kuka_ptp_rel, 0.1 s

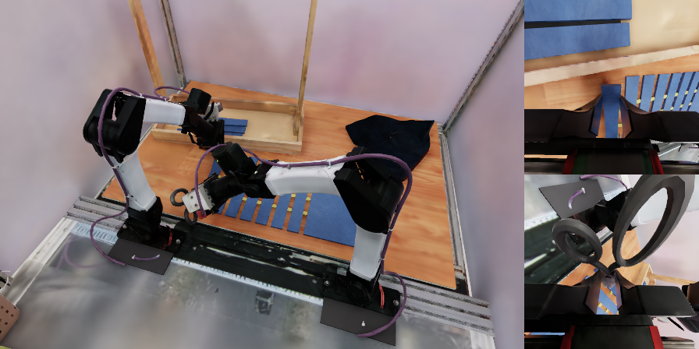R joints 74 100 64 -1 -28 -73, 87 176 131, -26 82 -52, 44 58 69, 26. L joints -6 93 53 -17 12 -14, 354 224 44, 50 -26 -83, 0 -95 30, 36. Camera -325 -133 810, 61 18 -77, 28 -96 0

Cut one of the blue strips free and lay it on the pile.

R: PTP_REL {A1 -0.50, A2 -0.04, A3 -0.02, A4 -0.20, A5 -0.39, A6 -0.34}
R: GRIP(0.0)
L: GRIP(19.5)
